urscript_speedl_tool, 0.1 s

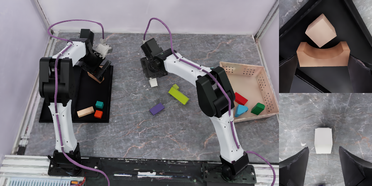R 52 903 609, -13 87 48, 96 -1 27, 53. L -230 924 635, 19 95 23, 78 -1 -62, 83. Camera 955, -1 87 50, 100 1 0

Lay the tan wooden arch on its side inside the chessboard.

speedl(in_tool([-0.015, 0.004, 0.018, 0.00, 0.00, 0.00]), a=5) # right
rq_move(92) # right
speedl(in_tool([0.023, 0.000, -0.072, 0.02, 0.02, 0.01]), a=5) # left
rq_move(0) # left
